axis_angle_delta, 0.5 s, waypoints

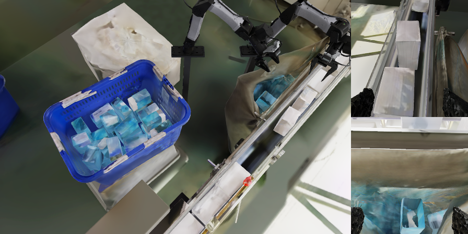R 270 211 131, 61 60 -51, 71 -71 0, 81. L 400 370 222, 71 -53 -47, -60 -80 0, 65. Camera 1169 -313 1303, -46 1 -89, 1 100 0

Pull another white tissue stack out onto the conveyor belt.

done
